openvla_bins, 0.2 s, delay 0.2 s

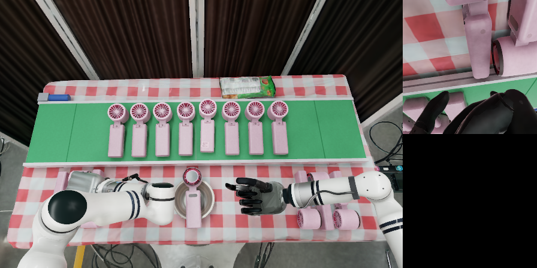R 81 126 668, -75 -65 -13, -45 36 81, 44, tips -30 95 116, -47 130 134, -42 84 79, -49 82 58, -69 84 49. L -322 137 804, -1 -24 97, -99 -13 -4, 49, tips 18 92 121, 37 131 140, 40 86 94, 46 86 65, 62 90 52. Camera 889, 0 -37 -93

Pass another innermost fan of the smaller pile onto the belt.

128 128 128 128 128 128 122 128 128 128 128 128 128 128 128 128 128 128 128 128 128 128 126 133 128 124 127 130 114 128 128 128 128 128 128 128 128 128 128 128 128 128 128 128
